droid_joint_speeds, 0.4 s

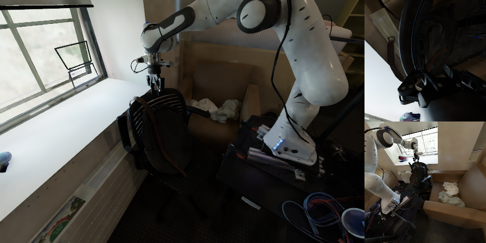R joints 8 41 0 -79 11 112 -80, 682 142 191, -15 16 -98, -98 14 17, 62. Camera 117 689 620, 43 -63 -64, -82 -58 2

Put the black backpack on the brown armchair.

[-0.02, 0.07, -0.02, -0.04, 0.02, 0.10, -0.06, 0.30]
